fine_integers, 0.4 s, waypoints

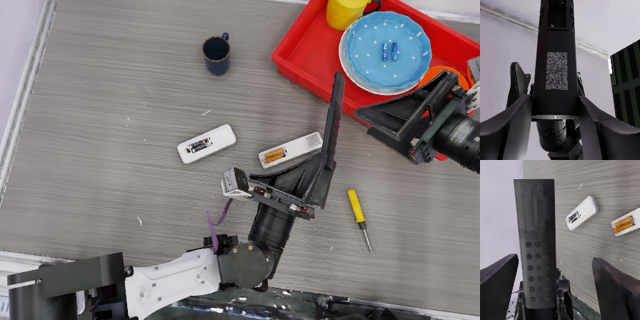R 338 -179 280, 58 66 -47, -3 -57 -82, 66. L 268 -109 257, 96 -25 15, 0 52 85, 40. Camera 145 1 756, 22 2 -98, 13 -99 0
33813,-17941,27957,-20977,3821,-6539,6603,26837,-10882,25651,8784,11618,6492,3965

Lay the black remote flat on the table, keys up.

32865,-16446,28329,-20449,3597,-6267,6697,26835,-10886,25651,8792,11606,6481,2586
